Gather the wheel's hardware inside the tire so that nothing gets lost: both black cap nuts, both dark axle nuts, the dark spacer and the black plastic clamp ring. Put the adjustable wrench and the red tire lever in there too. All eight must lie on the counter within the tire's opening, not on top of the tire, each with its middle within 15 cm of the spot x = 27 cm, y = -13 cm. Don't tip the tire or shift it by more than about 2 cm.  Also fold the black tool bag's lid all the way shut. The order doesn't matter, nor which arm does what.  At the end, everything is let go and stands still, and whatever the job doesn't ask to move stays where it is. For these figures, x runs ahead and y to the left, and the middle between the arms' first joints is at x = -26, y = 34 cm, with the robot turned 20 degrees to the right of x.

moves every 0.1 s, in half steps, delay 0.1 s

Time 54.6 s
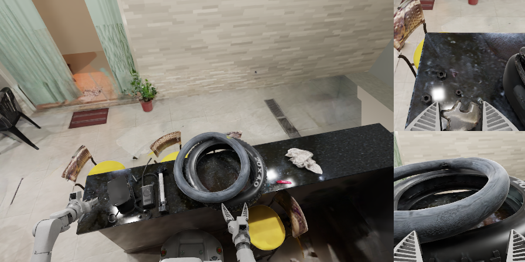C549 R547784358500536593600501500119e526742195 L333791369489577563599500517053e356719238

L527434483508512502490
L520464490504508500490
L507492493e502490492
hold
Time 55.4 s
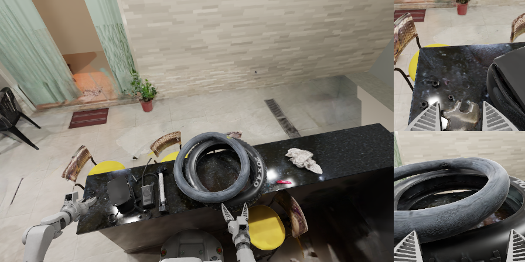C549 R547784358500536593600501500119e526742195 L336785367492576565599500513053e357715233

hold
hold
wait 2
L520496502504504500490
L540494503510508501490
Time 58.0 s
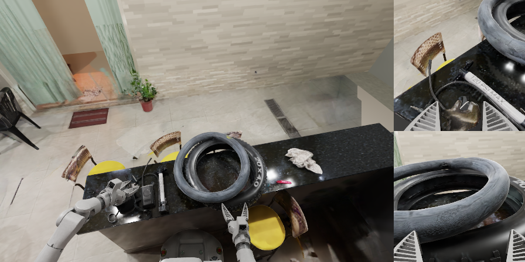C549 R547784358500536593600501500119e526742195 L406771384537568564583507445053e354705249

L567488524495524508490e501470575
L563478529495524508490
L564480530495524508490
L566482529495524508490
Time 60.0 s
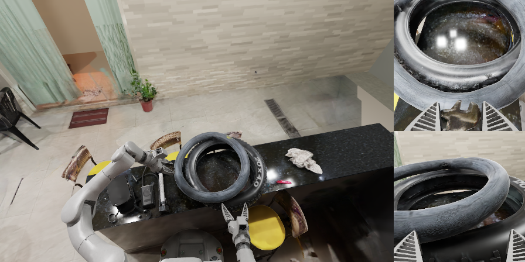C549 R547784358500536593600501500119e526742195 L461760403552584517526503404053e373696321

L575484528497526507490e576442560
L572490523497524507490e579440554
L573484522500520504490
L577494517499516503490
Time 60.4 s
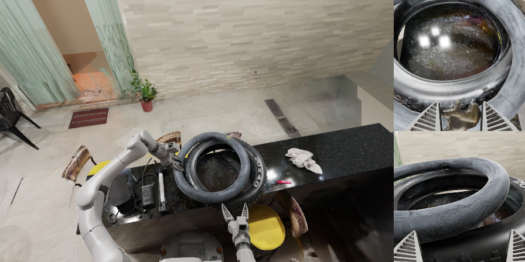C549 R547784358500536593600501500119e526742195 L475759407550586506511501401053e387688332

L570508513498514504490
L569516511499502503490e557482523
L570524510502490499490e539492516
L566522508503484498490
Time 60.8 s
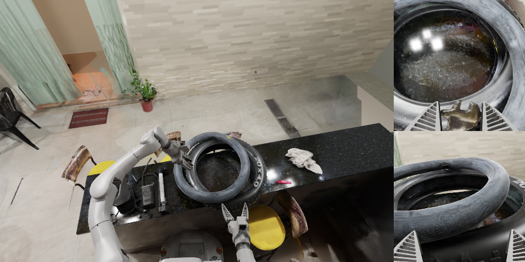C549 R547784358500536593600501500119e526742195 L491763410551586506510501401053e399687338

L562532501502484499490
L564542492499486498490
L563546491499486498490
L559550488499486498490
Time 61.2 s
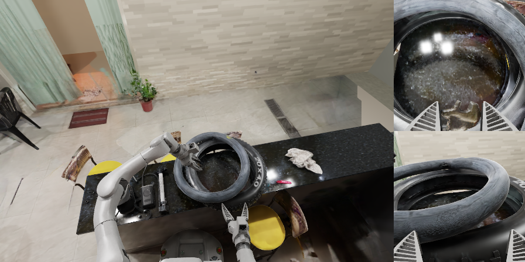C549 R547784358500536593600501500119e526742195 L504769410552585512521502402053e403693341

L557554485499486498490
L556556483499486498490
L558556482499486498490
L559558481497488499490e534546509
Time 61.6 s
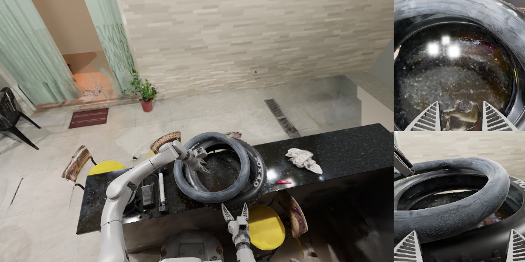C549 R547784358500536593600501500119e526742195 L513776409552583518530502405053e408702342

L558558480496488498490e535540506
L555552489499486498490
L555552489501486497490
L558556480499488498490
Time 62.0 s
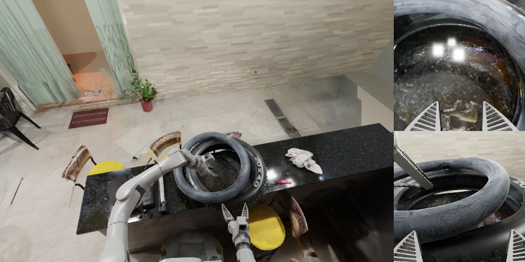C549 R547784358500536593600501500119e526742195 L525785408552582523539501408053e415711343

L555562479497488499490e543548496
L554562485499486498490e542540495
L552556496501486497490
L548560498499492498490
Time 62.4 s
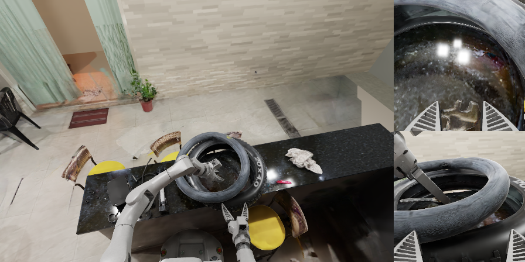C549 R547784358500536593600501500119e526742195 L537798406551581528548500412053e424721342

L547564499
L535558506
L524536504
L516530506
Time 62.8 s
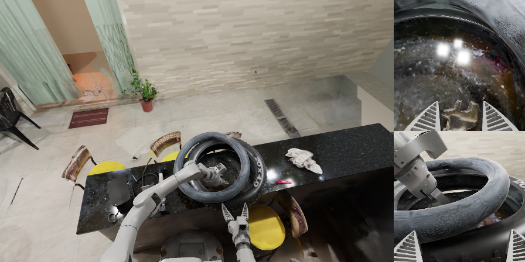C549 R547784358500536593600501500119e526742195 L543807406551581528549499413053e431723342

L513532509e517490501
L513532509e517490501
L510518512
L510516508
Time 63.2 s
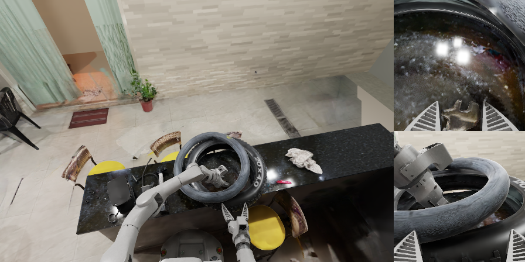C549 R547784358500536593600501500119e526742195 L545813407551581528549499413053e434723341

L507516507
L504514507
L503512505
L503510505
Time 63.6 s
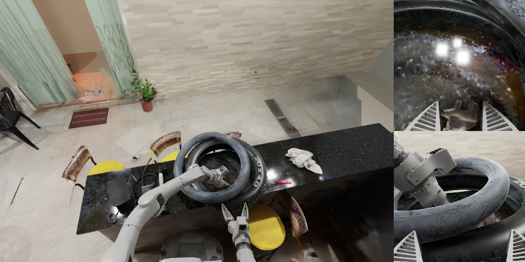C549 R547784358500536593600501500119e526742195 L546815408551581528549499413053e436723341

L503512505
L503512505
L500506504503500501514
L499502503503500501510
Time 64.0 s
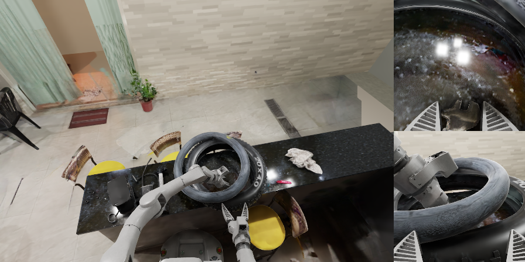C549 R547784358500536593600501500119e526742195 L547817408552581528548499412057e437723341

L497502502503500501510
L496502505
L496502505e501492502
L496502505
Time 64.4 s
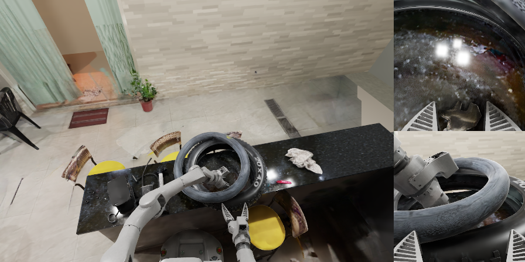C549 R547784358500536593600501500119e526742195 L547817408552581528548500412062e437724341

L498496504
hold
hold
hold
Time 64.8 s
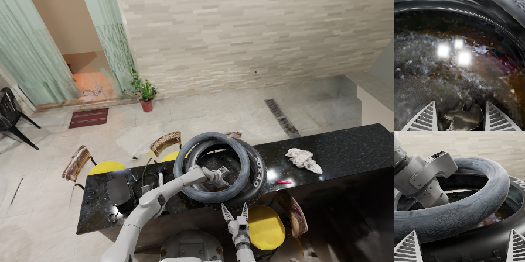C549 R547784358500536593600501500119e526742195 L547817409552581529549500413062e437723341

L501502497
L499502498
L500500500
hold
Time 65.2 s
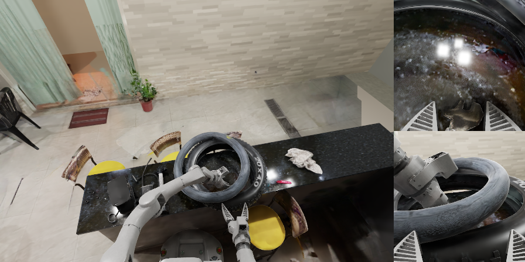C549 R547784358500536593600501500119e526742195 L547816408552581529548500413062e435722341

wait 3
L494480494
L486460490
L466438488
L452424483
L430418483502494499500
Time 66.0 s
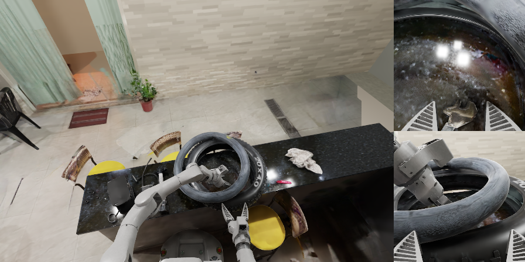C549 R547784358500536593600501500119e526742195 L542802405553580529549500413062e426724341

L414422481505490497500
L412452480507488496500
L419476481506488494500e411530476
L426486481504488495500e417516477
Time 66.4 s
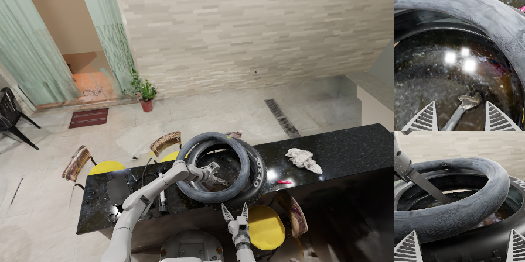C549 R547784358500536593600501500119e526742195 L529792401554577535555500416062e411729338

L423474499507486493500
L427472497507486493500
L430480487506488494500
L429482486506488494500e420494463
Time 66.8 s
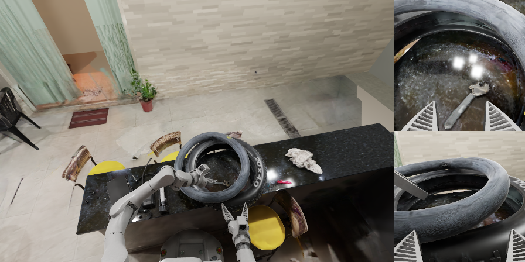C549 R547784358500536593600501500119e526742195 L514785399554571544563501422062e394732331

L428482487505486492500e414482458
L422474500507484493500
L425478493509486492500
L425486483507488493500
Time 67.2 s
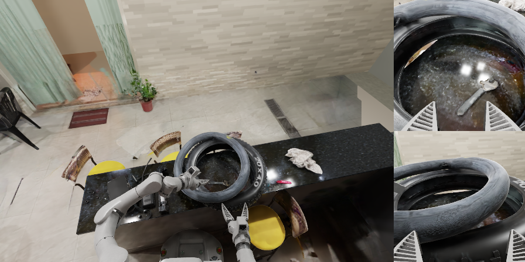C549 R547784358500536593600501500119e526742195 L502779398554566552569501427062e382731324

L427492482506488494500e432494434
L427494482502488496500
L423492480501490497500
L424494482500490500500
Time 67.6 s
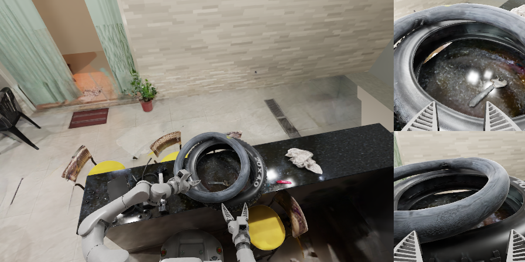C549 R547784358500536593600501500119e526742195 L488776395552562558574500433062e370729312

L427500478498492501500
L426500476497494502500
L427502475495494503500
L426504476495494503500
